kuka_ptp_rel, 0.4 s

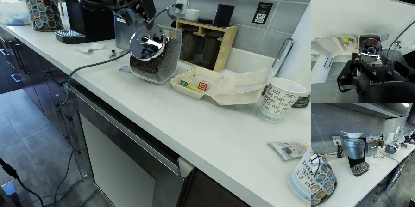R joints 4 -2 -34 -129 52 151 -80, 568 -279 213, 64 8 -76, -13 99 -1, 74. Camera 202 -666 297, 64 52 -56, 67 -74 9

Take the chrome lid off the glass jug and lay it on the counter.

PTP_REL {A1 0.60, A2 3.90, A3 0.19, A4 1.79, A5 4.63, A6 -0.49, A7 -3.75}
GRIP(70.7)
